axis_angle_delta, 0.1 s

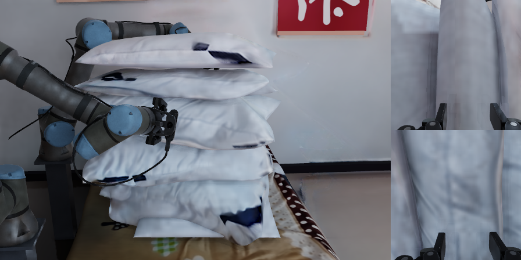R 490 -262 498, 35 87 -35, -19 -30 -93, 53. L 644 172 502, 0 -94 -33, -13 -33 94, 52. Camera 487 -1535 950, 7 93 -35, 100 -8 0

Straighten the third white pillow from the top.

right position: 0.8 -0.3 -0.5; rotation: 0.30 0.50 0.81 1.2; gripper: 5.2
left position: -0.5 0.2 -0.6; rotation: 0.52 -0.53 0.67 0.1; gripper: 5.3
